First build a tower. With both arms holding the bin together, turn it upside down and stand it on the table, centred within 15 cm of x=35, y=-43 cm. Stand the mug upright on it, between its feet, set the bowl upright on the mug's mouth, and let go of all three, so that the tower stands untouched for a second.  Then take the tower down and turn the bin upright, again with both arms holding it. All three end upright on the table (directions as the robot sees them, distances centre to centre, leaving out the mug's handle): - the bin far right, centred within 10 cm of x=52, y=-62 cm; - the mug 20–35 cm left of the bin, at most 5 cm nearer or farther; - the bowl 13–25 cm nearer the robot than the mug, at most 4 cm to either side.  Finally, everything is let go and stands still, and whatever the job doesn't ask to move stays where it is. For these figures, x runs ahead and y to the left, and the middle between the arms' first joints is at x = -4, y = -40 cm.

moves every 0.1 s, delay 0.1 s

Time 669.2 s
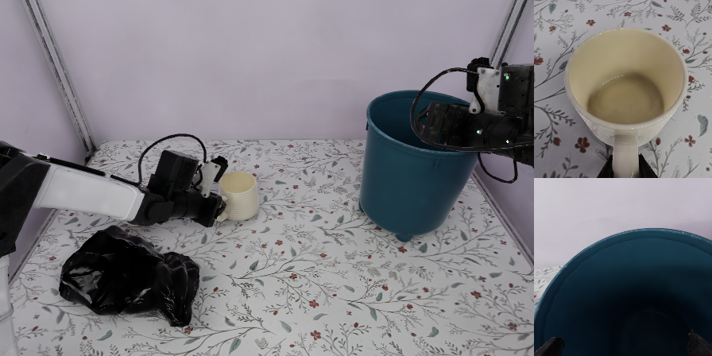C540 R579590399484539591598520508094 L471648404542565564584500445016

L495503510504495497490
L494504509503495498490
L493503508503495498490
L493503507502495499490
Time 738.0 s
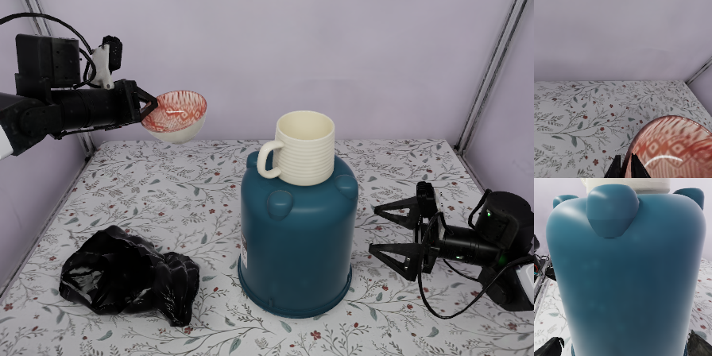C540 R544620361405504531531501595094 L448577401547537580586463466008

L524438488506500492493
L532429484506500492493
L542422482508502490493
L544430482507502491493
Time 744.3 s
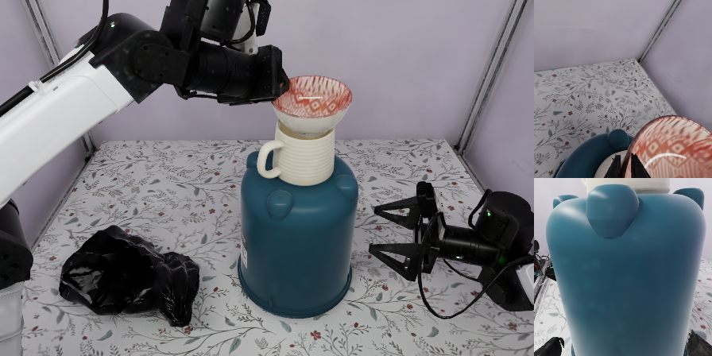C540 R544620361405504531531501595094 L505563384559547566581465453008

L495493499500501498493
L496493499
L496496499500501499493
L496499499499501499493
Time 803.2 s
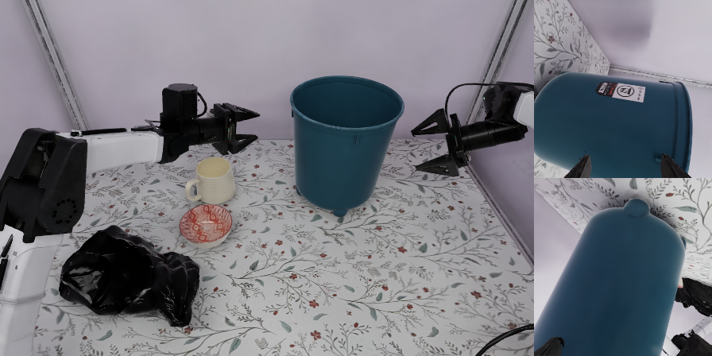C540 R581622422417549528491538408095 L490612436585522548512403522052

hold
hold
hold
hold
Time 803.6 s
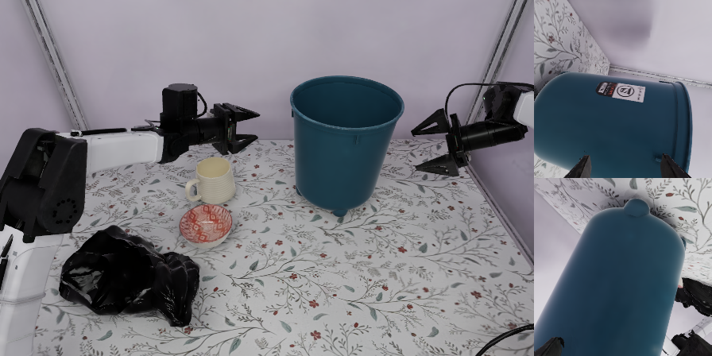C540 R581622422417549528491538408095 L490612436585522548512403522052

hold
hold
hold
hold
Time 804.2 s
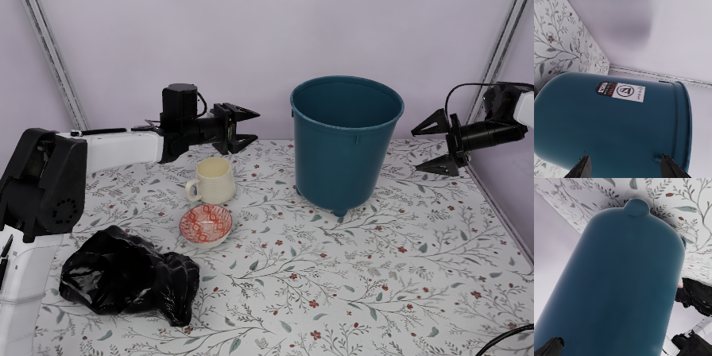C540 R581622422417549528491538408095 L490612436585522548512403522052

done
